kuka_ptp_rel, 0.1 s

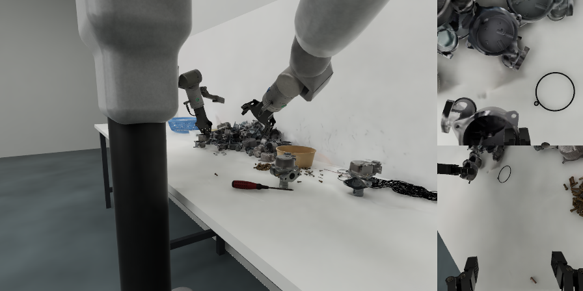R joints 30 59 -66 -113 95 23 5, 333 -4 177, 23 86 -46, 50 -51 -70, 72. L joints -4 67 25 -105 -110 44 49, 379 382 75, 33 5 -94, 18 -98 1, 5. Camera -156 -636 259, 49 85 -19, 86 -50 0

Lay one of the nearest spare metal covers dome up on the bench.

R: PTP_REL {A1 -0.21, A2 -0.68, A3 0.05, A4 0.62, A5 0.63, A6 -0.08, A7 0.72}
R: GRIP(72.1)
L: PTP_REL {A1 1.58, A2 1.87, A3 -1.06, A4 -1.18, A5 -0.81, A6 -0.92, A7 -0.87}
L: GRIP(0.0)
